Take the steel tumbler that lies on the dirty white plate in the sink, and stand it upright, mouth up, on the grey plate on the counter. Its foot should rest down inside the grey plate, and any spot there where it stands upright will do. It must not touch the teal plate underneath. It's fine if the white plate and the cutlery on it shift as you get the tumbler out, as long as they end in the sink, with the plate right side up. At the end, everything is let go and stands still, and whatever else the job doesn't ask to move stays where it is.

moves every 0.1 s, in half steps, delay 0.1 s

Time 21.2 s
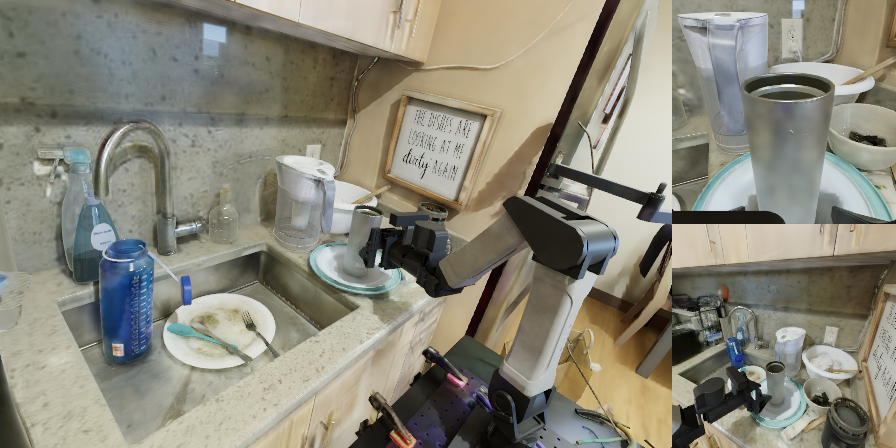C523 R541600446454512588589500546074

hold
hold
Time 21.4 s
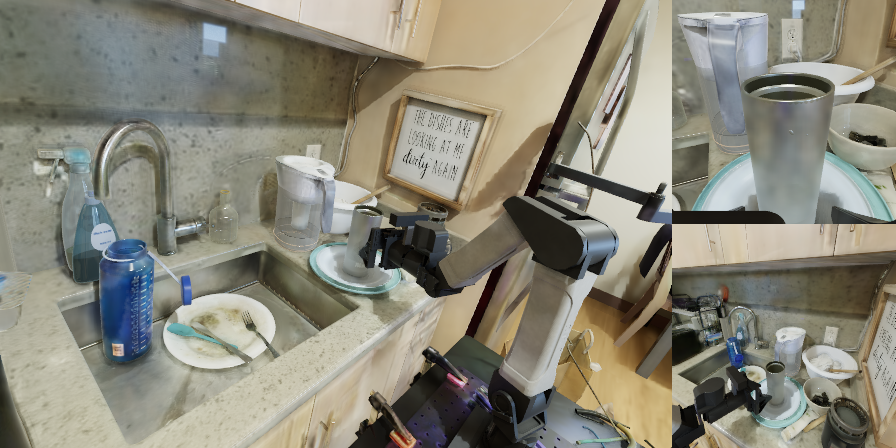C523 R541600446454512588589500546074

hold
hold
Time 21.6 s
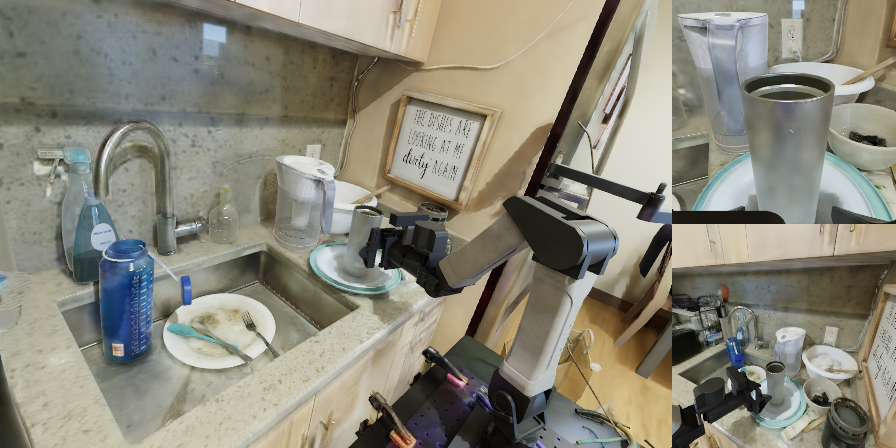C523 R541600446454512588589500546074

done
